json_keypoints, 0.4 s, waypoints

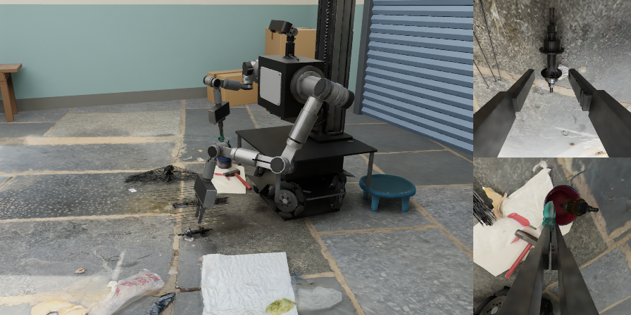R 139 -553 233, -12 -10 -99, -76 -63 16, 2. L 474 145 92, 21 -9 -97, 0 100 -9, 40. Camera 862 1675 937, -32 -88 -34, -94 34 0
{"right": {"points": [153.5, -540.6, 351.7, 147.5, -545.9, 231.5, 130.5, -559.9, 235.0]}, "left": {"points": [448.3, 155.4, 208.9, 473.6, 174.7, 89.3, 473.4, 114.7, 94.8]}}

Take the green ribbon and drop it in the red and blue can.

{"right": {"points": [134.7, -568.5, 286.0, 127.7, -574.6, 165.9, 112.4, -587.1, 169.1]}, "left": {"points": [449.0, 154.3, 210.9, 474.2, 172.9, 91.3, 474.1, 113.6, 96.9]}}
